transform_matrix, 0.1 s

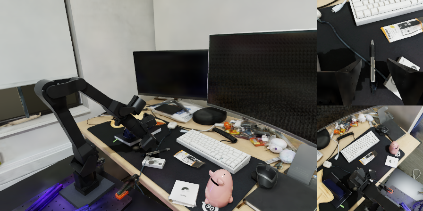R 297 -84 60, 52 -34 -79, -56 -83 -2, 50. Camera -295 -565 508, 75 56 -33, 58 -81 -5
matrix: 0.643 -0.565 0.517 0.297 -0.452 -0.825 -0.339 -0.084 0.618 -0.015 -0.786 0.060; gripper: 0.050

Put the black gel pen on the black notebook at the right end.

matrix: 0.643 -0.564 0.518 0.297 -0.451 -0.826 -0.339 -0.083 0.619 -0.015 -0.785 0.053; gripper: 0.030
